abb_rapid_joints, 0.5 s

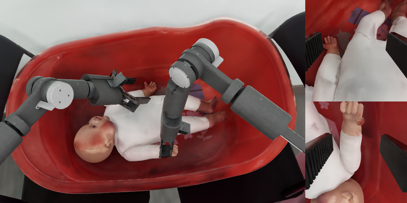R joints -38 101 44 -47 38 94 144, 469 2 144, -11 10 -99, -97 20 13, 55. L joints -128 -84 144 -63 -64 46 36, 640 42 155, 22 -69 -68, -91 -40 10, 71. Camera 175 76 1104, 41 -6 -91, -15 -99 0
T_ROB_R: MoveAbsJ [-38.2,101.1,43.7,-47.4,37.6,94.1,143.6], vmax, fine, tool0;
T_ROB_R: g_MoveTo 54.9;
T_ROB_L: MoveAbsJ [-127.7,-84.3,143.9,-63.1,-63.5,46.1,35.8], vmax, fine, tool0;
T_ROB_L: g_MoveTo 70.8;

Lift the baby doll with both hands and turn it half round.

T_ROB_R: MoveAbsJ [-37.3,98.7,43.9,-53.4,39.4,98.2,145.8], vmax, fine, tool0;
T_ROB_R: g_MoveTo 55.9;
T_ROB_L: MoveAbsJ [-127.1,-79.8,143.7,-70.4,-63.6,48.3,32.1], vmax, fine, tool0;
T_ROB_L: g_MoveTo 72.1;
